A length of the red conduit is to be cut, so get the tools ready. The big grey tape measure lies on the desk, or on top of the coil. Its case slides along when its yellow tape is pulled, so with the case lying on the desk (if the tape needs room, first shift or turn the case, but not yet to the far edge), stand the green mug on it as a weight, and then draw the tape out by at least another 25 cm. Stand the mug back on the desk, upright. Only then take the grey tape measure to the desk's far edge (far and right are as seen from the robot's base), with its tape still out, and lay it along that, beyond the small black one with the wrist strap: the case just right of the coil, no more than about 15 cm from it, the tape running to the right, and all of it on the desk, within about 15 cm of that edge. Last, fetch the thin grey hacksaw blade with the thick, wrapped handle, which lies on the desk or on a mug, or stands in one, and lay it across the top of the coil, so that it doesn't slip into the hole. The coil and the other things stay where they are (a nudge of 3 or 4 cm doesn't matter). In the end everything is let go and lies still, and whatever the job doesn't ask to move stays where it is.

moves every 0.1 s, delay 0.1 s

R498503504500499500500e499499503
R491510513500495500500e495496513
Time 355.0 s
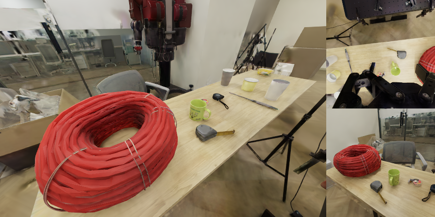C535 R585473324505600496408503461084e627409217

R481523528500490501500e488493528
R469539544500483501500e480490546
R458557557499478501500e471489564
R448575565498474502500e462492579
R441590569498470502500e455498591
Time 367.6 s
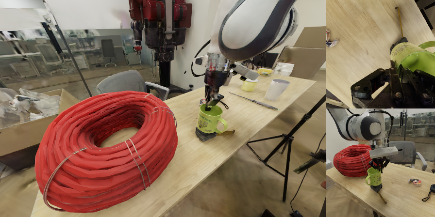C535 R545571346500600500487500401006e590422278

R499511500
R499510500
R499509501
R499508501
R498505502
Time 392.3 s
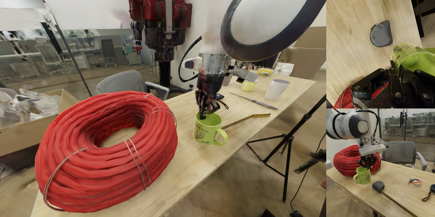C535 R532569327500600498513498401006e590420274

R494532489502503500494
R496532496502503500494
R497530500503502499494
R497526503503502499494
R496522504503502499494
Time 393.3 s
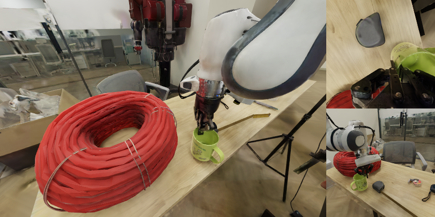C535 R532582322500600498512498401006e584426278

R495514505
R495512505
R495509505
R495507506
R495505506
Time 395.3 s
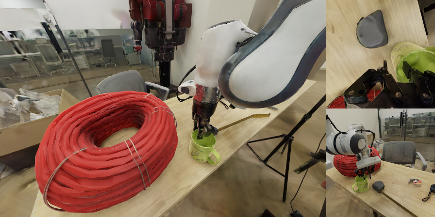C535 R530586324500600500510500401037e582429280

hold
hold
hold
hold
hold
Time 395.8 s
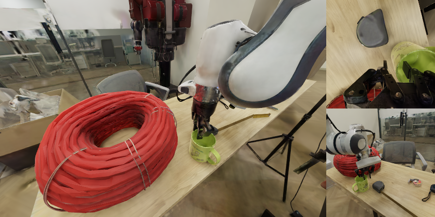C535 R530586324500600500511500401037e582428280

hold
R501489499
R501478499
R506465504500498500540
R512455507500497499540
R524459515500493498540
R534467520499490498537
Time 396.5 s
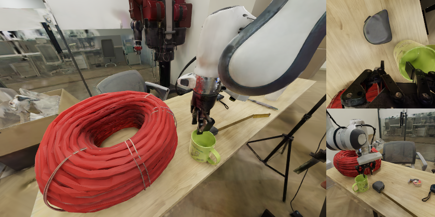C535 R530577328499600501515501401057e586425279

R539476521499488499528
R540493521498487499519
R538507521498485499510
R528511513498488499500
R516522505498490499500
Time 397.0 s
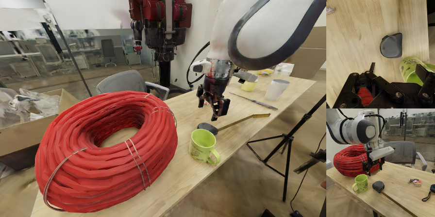C535 R544573339499600501531501405085e593423279

R505528500499493499500
R499532499500494500500
R498531501500495500500
R499528503500496499500
R500519506501497499500
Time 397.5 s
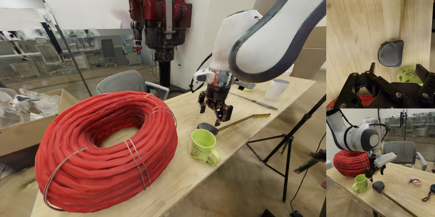C535 R545582338499600498537499407085e593427285

R500515507
R500513506
R501513504
R501513503
R501514503
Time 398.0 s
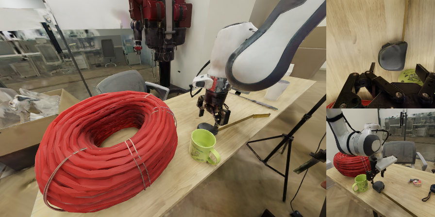C535 R545587339499600498538499408085e591430288

R500514503
R500511504
R500508504
R501505504
R501503503
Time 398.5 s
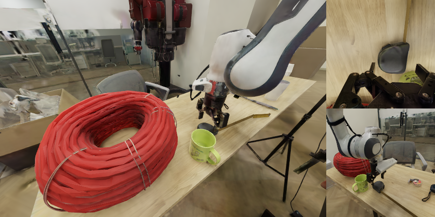C535 R545589339499600498539499408085e590432289

R501503503
R500502502
R500502501
hold
hold
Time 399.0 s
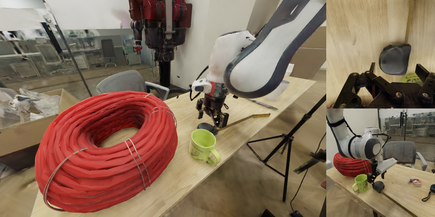C535 R545590340500600500540500408085e589432289

hold
hold
hold
hold
R499504501
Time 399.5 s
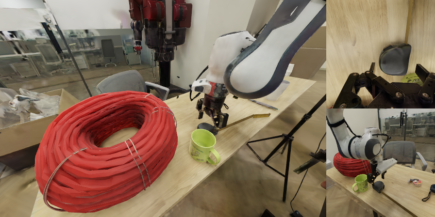C535 R545590340500600500539500408085e588433290

R497508503500501500500
R497513503
R498517502
R499519501
R499520500
R500521500
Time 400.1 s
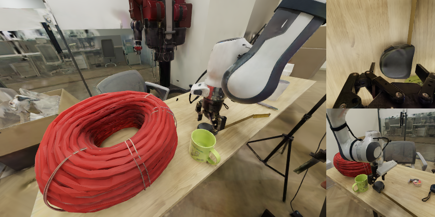C535 R545595340500600500538500408085e587436292

R500522500
R500516500
R499510501
R499504501
R499500501
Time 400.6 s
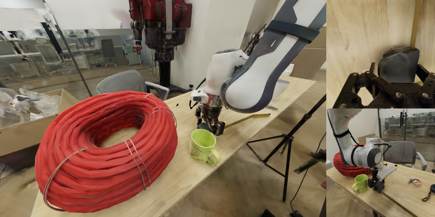C535 R545601340500600500538500408085e585440294

R499499501500500500460
R499499500500500500460
R500499500500500500460
R500500500500500500460
R500499500500500500460
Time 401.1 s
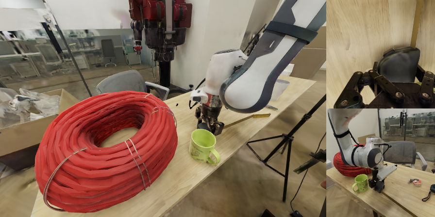C535 R545601340500600500538500408075e585440294

R500499500500500500460
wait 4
R500487500
R500475500
R500465500
R501457498
R503463494
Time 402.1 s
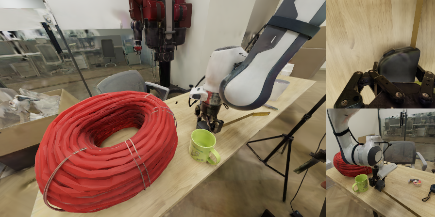C535 R544597342500600501538501408075e586439293

R504472491
R506482490
R506489490497501500490
R505493492
R502495496
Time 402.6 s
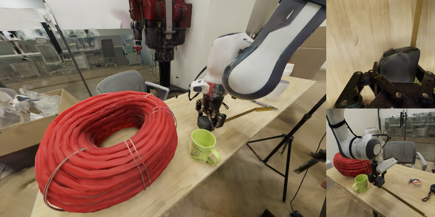C535 R545590340500600500538500407075e588433290

R500497499
R499498500
R498500501
hold
R499501501
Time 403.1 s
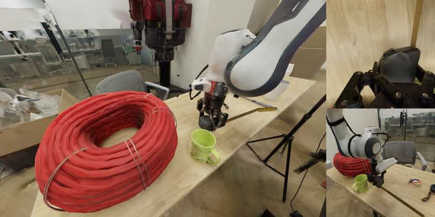C535 R545589340500600500537500407075e589432289

R500501502
R500501502
R500501502
R500501502
R500501502
R500501502
R494491507501499500490
R489482513501498500490
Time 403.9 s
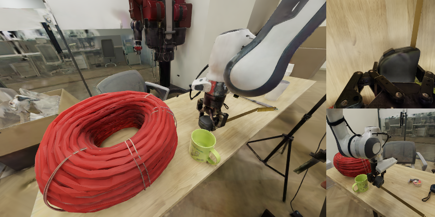C535 R545589340500600500538500408075e589432289

R479482522501496500490
R471485529501495500490
R465492534501495501490
R472499527500496501490
R471506528500496501490
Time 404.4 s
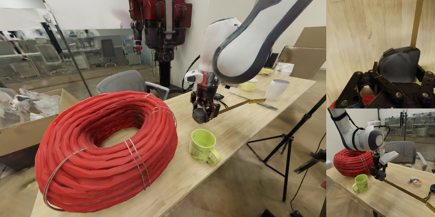C535 R538582348500600501542501409075e589432289

R469510530500496500490
R464511535500495500490
R469510529500496500490
R467510531500496500490
R465511532500496500490
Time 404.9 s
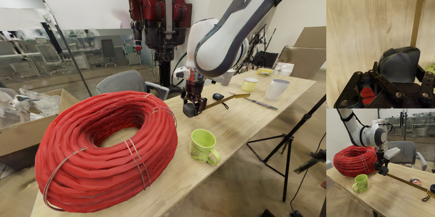C535 R527582358499600502547502412075e586438293

R462510537501495500490
R468510530501496501490
R467511532501496501490
R466512533501496500490
R462511537501495500490
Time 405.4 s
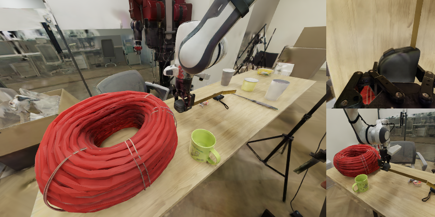C535 R518582367498600502551503414075e582445296

R468511531501496500490
R466512532501496500490
R465513534501496500490
R462512538501495500490
R468512532501496501490
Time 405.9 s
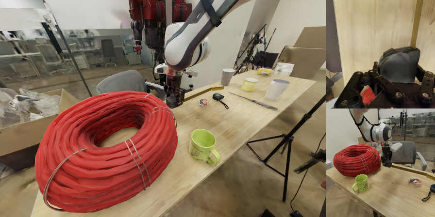C535 R508582377498600503556504417075e578455300

R468522531501496501490
R470531530501496501490
R471536529501496500490
R474534525501497501490
R480534519
